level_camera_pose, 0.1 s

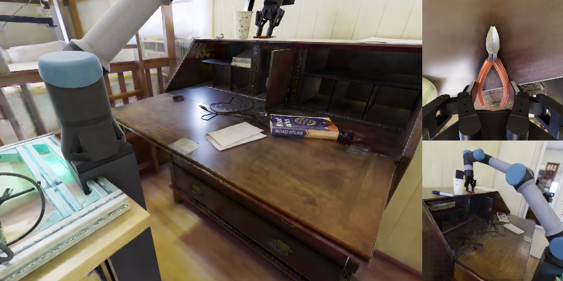R 228 10 998, -22 96 -15, 56 0 -83, 46. Camera 285, 0 47 88, 100 0 0
R557502500478596485556500417046

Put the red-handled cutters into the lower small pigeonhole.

R559503497482596480573500432006
